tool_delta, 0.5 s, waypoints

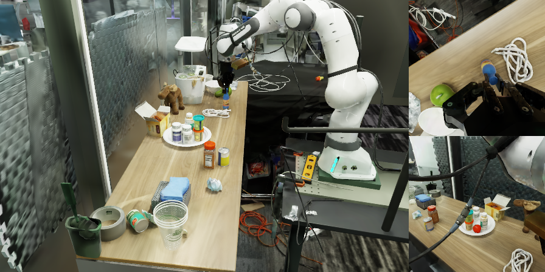R 111 671 1731, 0 100 0, -60 -1 -80, 15. Camera 769, 0 48 88, 100 0 0

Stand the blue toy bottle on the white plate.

R507517461500500500485
